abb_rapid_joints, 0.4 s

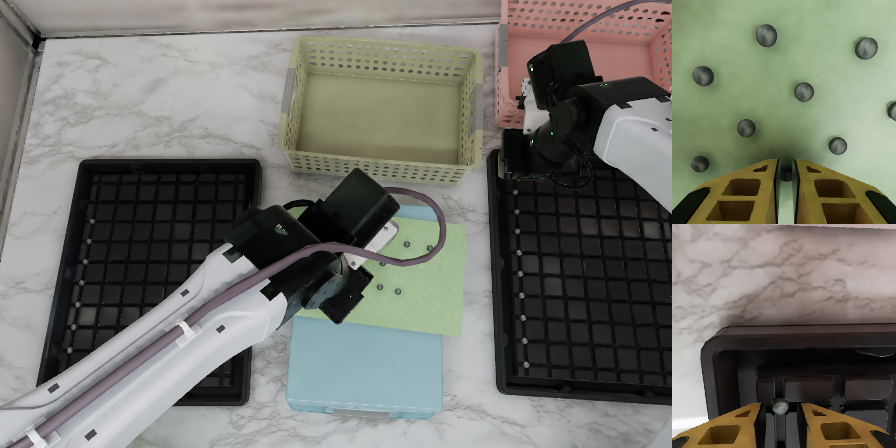R joints 9 122 92 -49 2 12, 447 -248 34, 19 -2 -98, -7 -100 0, 18. L joints -44 103 80 -55 -1 0, 271 38 100, 15 -15 -98, -70 -71 0, 7. Camera 145 32 694, 32 0 -95, -3 -100 -1
T_ROB_R: MoveAbsJ [9.3,122.3,92.0,-49.1,2.3,11.7], vmax, fine, tool0;
T_ROB_R: g_MoveTo 17.9;
T_ROB_L: MoveAbsJ [-43.8,103.3,80.4,-54.8,-0.8,-0.5], vmax, fine, tool0;
T_ROB_L: g_MoveTo 6.8;

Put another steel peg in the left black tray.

T_ROB_R: MoveAbsJ [9.2,121.7,95.7,-54.3,1.8,9.1], vmax, fine, tool0;
T_ROB_R: g_MoveTo 18.0;
T_ROB_L: MoveAbsJ [-43.5,103.2,82.8,-57.8,-0.8,-0.4], vmax, fine, tool0;
T_ROB_L: g_MoveTo 2.3;
